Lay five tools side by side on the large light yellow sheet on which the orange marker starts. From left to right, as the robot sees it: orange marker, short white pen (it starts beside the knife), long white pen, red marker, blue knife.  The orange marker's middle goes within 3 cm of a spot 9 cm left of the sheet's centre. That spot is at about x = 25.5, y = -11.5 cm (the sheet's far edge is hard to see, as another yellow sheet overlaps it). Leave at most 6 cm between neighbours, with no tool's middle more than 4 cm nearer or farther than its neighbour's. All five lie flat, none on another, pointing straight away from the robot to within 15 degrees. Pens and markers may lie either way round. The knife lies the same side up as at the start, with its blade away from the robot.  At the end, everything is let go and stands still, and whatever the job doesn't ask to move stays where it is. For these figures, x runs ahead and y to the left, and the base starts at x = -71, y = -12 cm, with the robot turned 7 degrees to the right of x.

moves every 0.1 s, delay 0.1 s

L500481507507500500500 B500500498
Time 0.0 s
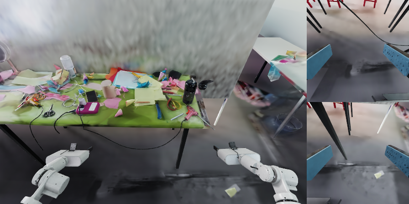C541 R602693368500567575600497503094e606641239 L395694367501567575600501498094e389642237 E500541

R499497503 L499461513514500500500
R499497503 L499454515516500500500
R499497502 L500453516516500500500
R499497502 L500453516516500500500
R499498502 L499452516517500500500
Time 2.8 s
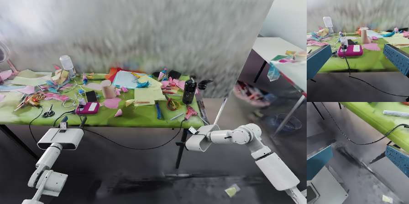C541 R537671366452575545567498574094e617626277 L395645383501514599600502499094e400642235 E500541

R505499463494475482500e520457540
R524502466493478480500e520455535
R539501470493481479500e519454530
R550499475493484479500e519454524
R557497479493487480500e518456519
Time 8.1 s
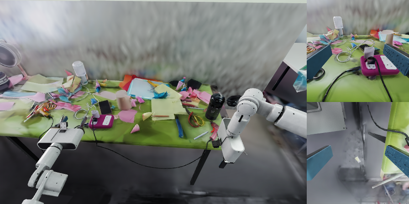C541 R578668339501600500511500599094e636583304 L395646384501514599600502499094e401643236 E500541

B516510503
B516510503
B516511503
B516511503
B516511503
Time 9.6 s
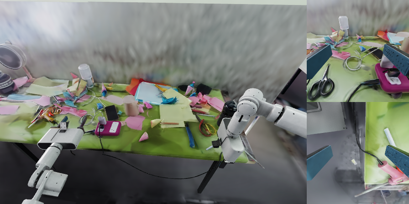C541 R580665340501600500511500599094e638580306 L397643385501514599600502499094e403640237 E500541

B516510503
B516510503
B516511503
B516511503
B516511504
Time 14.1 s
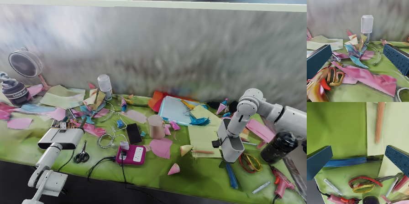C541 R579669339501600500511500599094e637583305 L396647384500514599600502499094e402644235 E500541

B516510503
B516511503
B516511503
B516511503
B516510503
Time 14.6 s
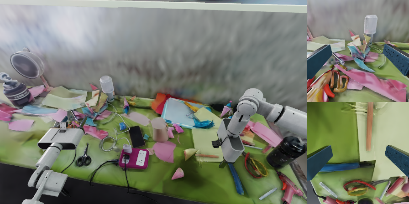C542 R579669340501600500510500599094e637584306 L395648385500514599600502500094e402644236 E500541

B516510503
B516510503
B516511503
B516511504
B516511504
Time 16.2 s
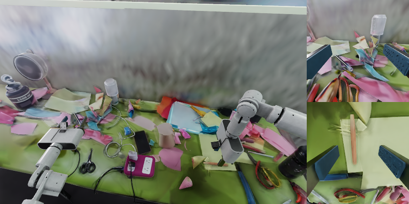C541 R584672340500600500509500600063e643586307 L401648385500514599600502500094e408645237 E500541

R498510496500499500478
R499511496500500500491
R499511497
R498511497
R499511498
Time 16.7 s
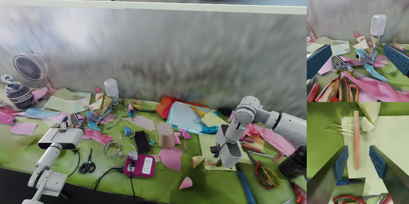C541 R584678338500600500507500600036e643589305 L401648385500514599600502500094e408645237 E500541

R500512499
R500510500
R500507500
R500504500500500500465
R499501500500500500465
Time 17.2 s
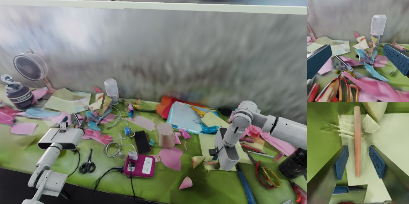C541 R584682338500600500508500600030e642591305 L401648385500514599600502500094e408645237 E500541

R499500500500500500476
R500500500500500500490
R500500500500500500491
R500500500500500500491
R500488500
R500476500
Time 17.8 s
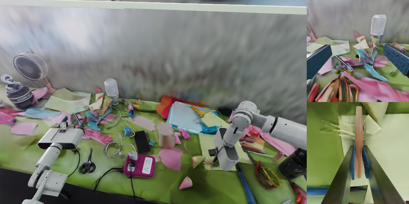C541 R583682337500600499507501600010e641591305 L401648385500514599600502500094e408645237 E500541

R498477512501508500491
R497482524501517500491
R498491515500510500491
R498498503
R499500500
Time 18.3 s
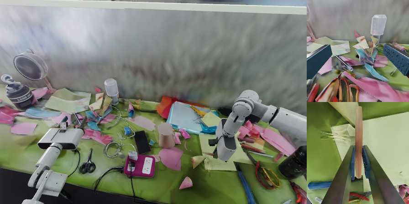C541 R582673344500600501522499598010e640587308 L401648385500514599600502500094e408645237 E500541

hold
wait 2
R500501504500508500491
R499502508500516500491
R498502509500517500491
R498502509500517500491
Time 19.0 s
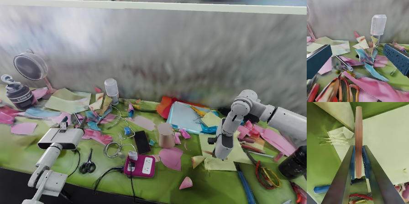C541 R582674346500600500537500593010e638588308 L401648385500514599600502500094e408645237 E500541

R498502509500518500491
R498502509500518500491
R498502508500517500491
R498502508500517500491
R498502509500517500491
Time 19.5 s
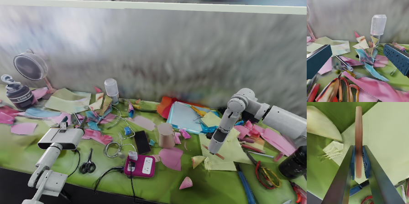C541 R581675351500600500566499575010e634589309 L401648385500514599600502500094e408645237 E500541

R498503509500517500491
R498503509500517500491
R498502509500517500491
R498502509500518500491
R498503509500518500491
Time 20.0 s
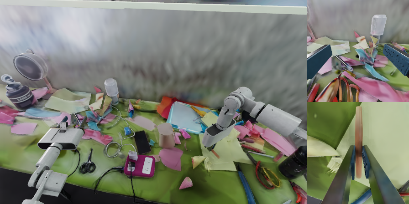C541 R580676356501600500588499548010e630591310 L401648385500514599600502500094e408645237 E500541

R498503508500517500491
R498503508500517500491
R498504508500517501491
R498505508500517501491
R499507506500517500491
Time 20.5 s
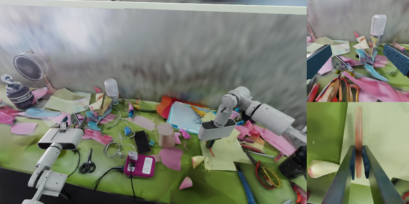C541 R580678360500600500599500516010e626592311 L401648385500514599600502500094e408645237 E500541

R499508504500517500491
R499508502500510500491
R500507500
R500504500500500500514
R500501500500500500513
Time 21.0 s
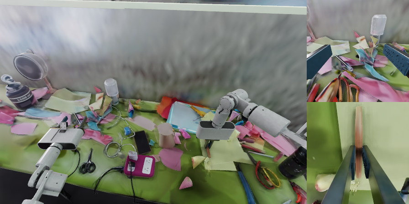C541 R579682362500600500600500496013e624594311 L401648385500514599600502500094e408645237 E500541

R500500500500500500507
hold
hold
hold
R500479500500500500528
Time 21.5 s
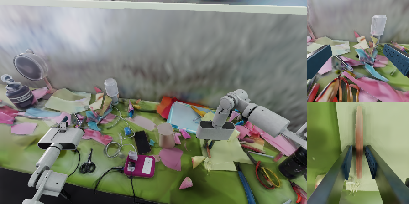C541 R579682362500600500600500496023e624594311 L401648385500514599600502500094e408645237 E500541

R500457500500500500528
R500472502500500500517
R500494501
hold
hold
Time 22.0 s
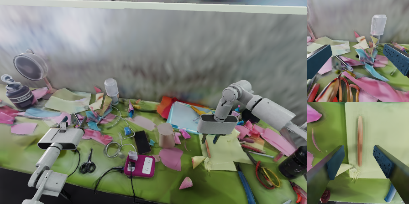C541 R579671363500600500600500496050e625589313 L401648385500514599600502500094e408645237 E500541

hold
R502499501501499500500e502499500
R506499503502496499500e505497499
R512497505503492498500e508494500
R517495507504488497500e513491499
R521494508505485496500e516488498
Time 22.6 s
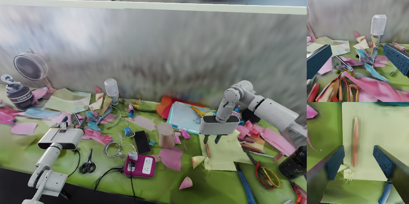C541 R582671363502600503600498506050e629588312 L401648385500514599600502500094e408645237 E500541

R526494508505482495500e520486497
R531494507505480494500e523483495
R534493504505478493500e526481493
R536493500504475492500e528479491
R538494495502474492500e529478489
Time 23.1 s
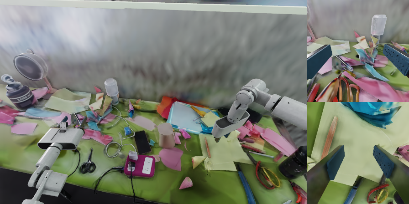C541 R598668366509598514589485544050e641579309 L401648385500514599600502500094e408645237 E500541

R540495490501473492500e530477486
R541497485500473491500e531476483
R541499478498473491500e529476481
R539501471496473493500e530476478
R538502465494474494500e529477475
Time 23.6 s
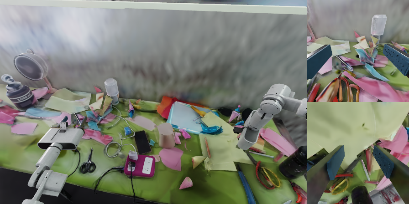C541 R619667357515597520550475583050e657567301 L401648385500514599600502500094e408645237 E500541

R536503460493475495500e527479473
R531505455493476496500e525480472
R527506451493477498500e523482470
R522506448492479499500e522484470
R516506447492481501500e518486471
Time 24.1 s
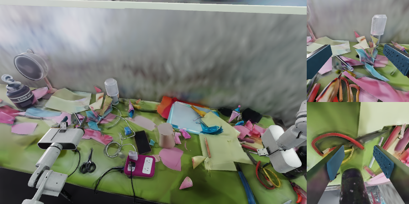C541 R636669332514598514502486599050e671556286 L401648385500514599600502500094e408645237 E500541

R511506448493482502500e517488471
R507505451494485503500e514490472
R502504454494487504500e512492474
R499503459495488504500e510494477
R498502465496490504500e508495480
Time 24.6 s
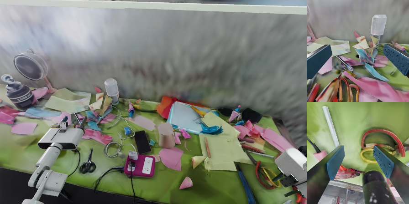C541 R640672305506600504471498596050e679550272 L401648385500514599600502500094e408645237 E500541

R496501472497493504500e506497484
R496501481498496503500e504498489
R498500490499497501500e502499495
R499500496e501500498
hold
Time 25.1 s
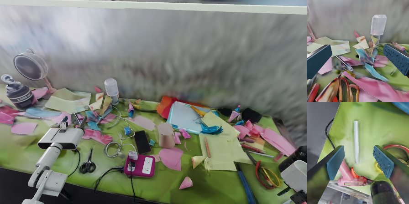C541 R638673294500600500461500592050e682548265 L401648385500514599600502500094e408645237 E500541

hold
hold
hold
R501505500500500500477
R502510499500501500477
R502511498499500500487
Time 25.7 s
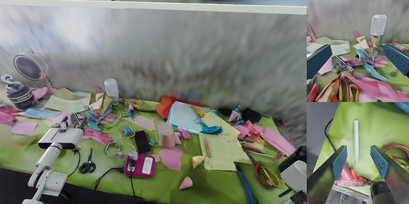C541 R639674294500600500461500592036e682549265 L401648385500514599600502500094e408645237 E500541

R501511499
R500512499
R501512499
R501511499
R500512499
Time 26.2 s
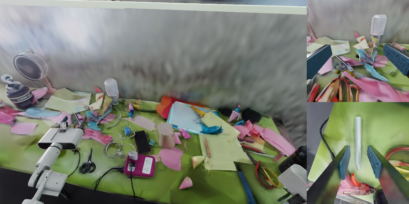C541 R639680293500600500460501592029e681551269 L401648385500514599600502500094e408645237 E500541

R500510499
R500507499e496499508
R500504500500501500472e497497507
R500501501500500500472
R500500500500500500483
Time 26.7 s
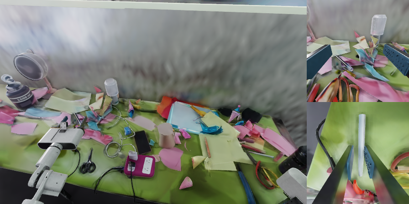C541 R640684292501600499461501592012e679552272 L401648385500514599600502500094e408645237 E500541

R500500500500500500493
R500500500500500500493
R500500500500500500493
R500488500
R500476500
R479472501500509500493
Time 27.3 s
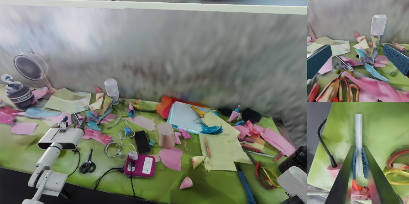C541 R639680293501600499461501592008e679551272 L401648385500514599600502500094e408645237 E500541

R457471502501517500493
R473484501501508500494
R495497501
hold
hold
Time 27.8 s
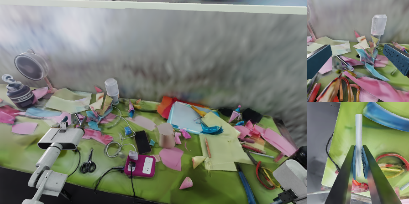C541 R628671294500600500475500597008e677548275 L401648385500514599600502500094e408645237 E500541

hold
R501500503500501500493e500500500
R502500512501504499493e498502504
R503501524502508498493e495503510
R503501535504512497493e492505516
R502500543505516496493e489507520
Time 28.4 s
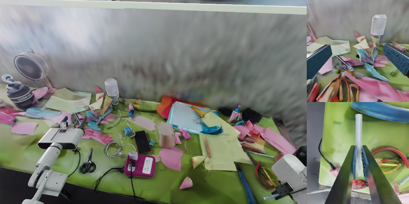C541 R630672301503600503484498599008e676549277 L401648385500514599600502500094e408645237 E500541

R499500550505518497493e486510524
R495499555506521497494e484512526
R490498557507525498493e481514528
R484498556507527500493e478515528
R479497553506528502493e476517528
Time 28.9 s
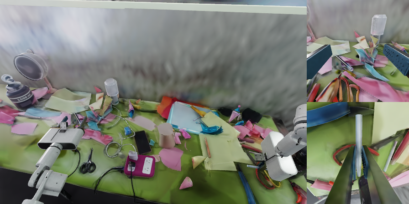C541 R627671331511599511527486595008e667555291 L401648385500514599600502500094e408645237 E500541

R474497551506530503493e474520526
R470499545505531505494e472522525
R466500538503531506494e471522523
R465501530501532506493e470523521
R464503522500531507493e471522518
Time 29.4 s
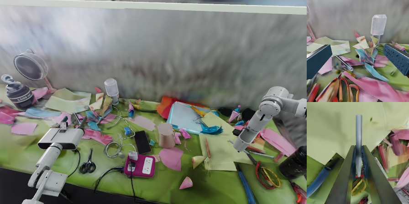C541 R612670356511598513578483561008e653566304 L401648385500514599600502500094e408645237 E500541

R465505515498529507494e473521514
R467506509496527507494e474520512
R469506505496525506493e476518509
R473506500496521505494e479516507
R478505498496516504493e484512505
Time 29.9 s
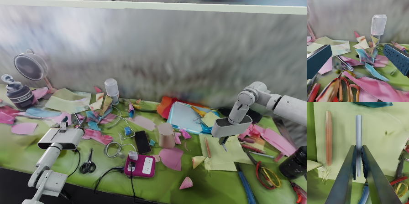C541 R595672362504600505599496512008e639576311 L401648385500514599600502500094e408645237 E500541

R484504498496512503494e487509503
R490502499498507502493e492505502
R496501499e498502501
hold
hold
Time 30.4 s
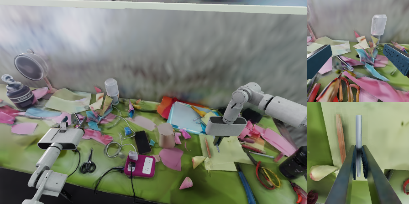C541 R589674362500600500600500497008e634580312 L401648385500514599600502500094e408645237 E500541

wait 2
R500505500
R500510501
R500511501
R499511500
R499511500
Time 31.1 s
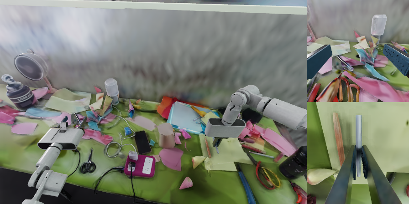C541 R589677362500600500600500496008e633582312 L401648385500514599600502500094e408645237 E500541

R500511500
R500509500
R500507500
R500504500499500500520
R500501500499500500520
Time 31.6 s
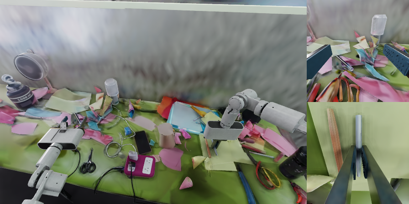C541 R589682362500600500600500496011e632584312 L401648385500514599600502500094e408645237 E500541

R500500500500500500513
hold
hold
hold
hold
R500479500
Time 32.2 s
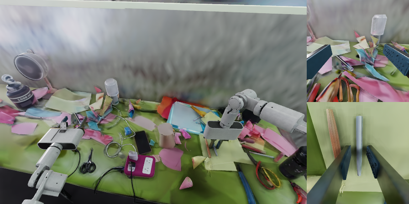C541 R589682362501600500600499496027e632584312 L401648385500514599600502500094e408645237 E500541

R500457500
R500472501
R500494501
hold
hold
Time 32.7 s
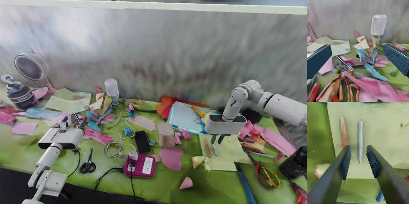C541 R588671362500600500600500497027e634579313 L401648385500514599600502500094e408645237 E500541

hold
R501500499e502500499
R504500500500497500500e503499499
R508500500500495500500e505499498
R512501500500494500500e508499497
R516501500500491500500e510498496
R518501500500490500500e511497496
R521501500500489500500e512497495
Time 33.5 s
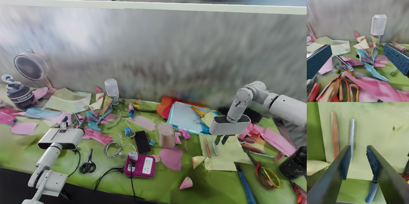C541 R594672361500600499600500509027e638578311 L401648385500514599600502500094e408645237 E500541

R524501499500487500500e514497494
R526501499500486500500e515497493
R528501498500485500500e515497492
R529501498500484500500e516496491
R530501497500483500500e516496491
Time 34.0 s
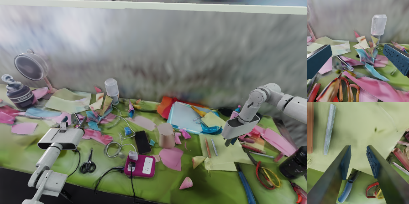C541 R608673361500600499593500537027e646577307 L401648385500514599600502500094e408645237 E500541

R531501496500483500500e516495490
R532500495500483500500e516495489
R531500495500483500500e516496489
R531500494500483500500e515496489
R531500493500483500500e515495488
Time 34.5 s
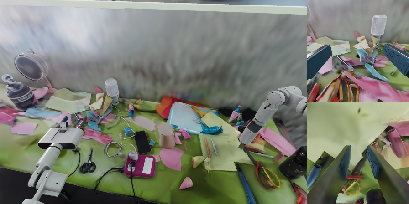C541 R624674358501600499574500567027e655574302 L401648385500514599600502500094e408645237 E500541

R530500493500484500500e515495488
R528499493500485500500e514495488
R527499493500485500500e513495488
R525499492500486500500e512496488
R522499492500487500500e512496488
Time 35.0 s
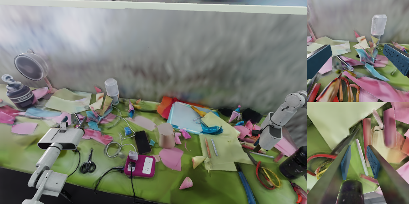C541 R640673354501600499549501587027e662572295 L401648385500514599600502500094e408645237 E500541

R521499493500488500500e510496489
R518499494500490501500e509497490
R515499494500492501500e508497491
R511499495501494500500e506497493
R508499497501495500500e504498495
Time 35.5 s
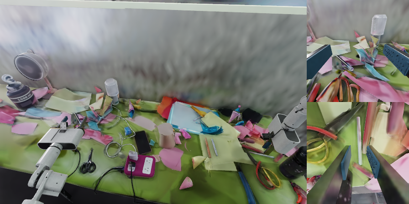C541 R649673351500600499531501595027e667570290 L401648385500514599600502500094e408645237 E500541

R505500498e502500498
Re500500500
hold
hold
hold
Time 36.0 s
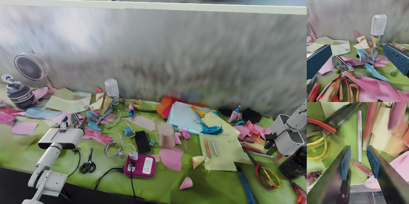C541 R651673350500600500528500596027e668569290 L401648385500514599600502500094e408645237 E500541

hold
R505503499498499494500
R510506499496499488500
R510506499496499487500
R510506499496499487500
R509508499498499492500
R507509499
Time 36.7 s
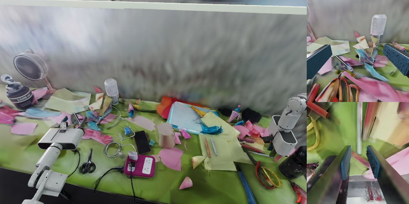C541 R656676350519598494526501597027e662570296 L401648385500514599600502500094e408645236 E500541

R507509498
R507510498
R505511499
R503512499
R501510499
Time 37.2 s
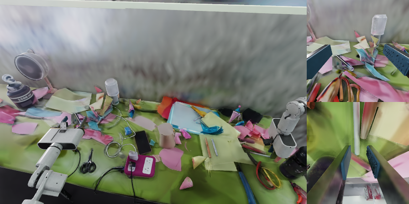C541 R660681349521598494527500596027e662572296 L401648385500514599600502500094e408645236 E500541

R500508500
R500504500500500500473
R500501500500500500473
R500500500500500500484
R500500500500500500493
